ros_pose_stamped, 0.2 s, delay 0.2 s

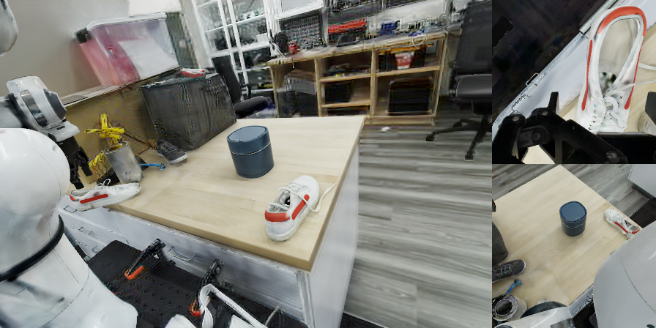R 282 480 109, -2 3 -100, 73 69 1, 87. Camera -21 -418 431, 72 52 -47, 48 -85 -21
pose: {position: {x: 0.2823, y: 0.4796, z: 0.1085}, orientation: {x: -0.397, y: -0.918, z: -0.009, w: 0.012}}
gripper: {position: 0.0870}

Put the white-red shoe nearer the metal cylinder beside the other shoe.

pose: {position: {x: 0.2893, y: 0.4991, z: 0.1034}, orientation: {x: -0.412, y: -0.911, z: -0.001, w: 0.001}}
gripper: {position: 0.0872}
